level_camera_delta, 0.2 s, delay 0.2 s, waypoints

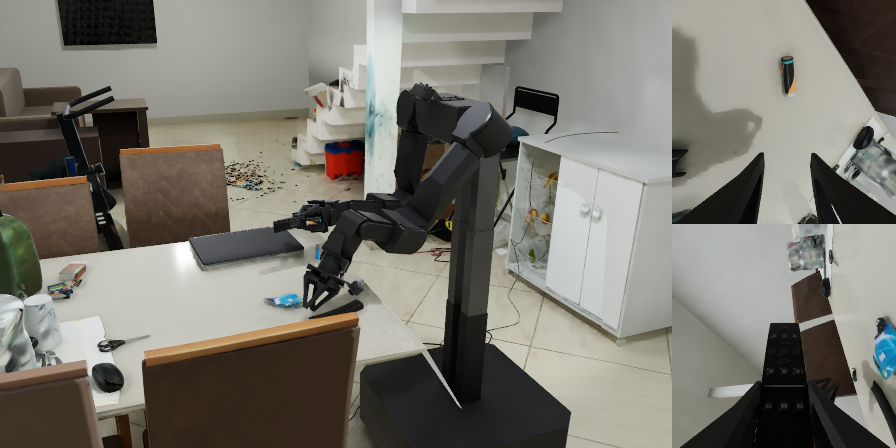R -108 639 1774, -61 -8 -79, 11 98 -19, 35. L -63 716 1380, -46 81 -37, -43 -57 -70, 35. Camera 813, 0 34 94, 100 0 0

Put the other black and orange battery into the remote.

R500500500500500500465 L489538442513469467501
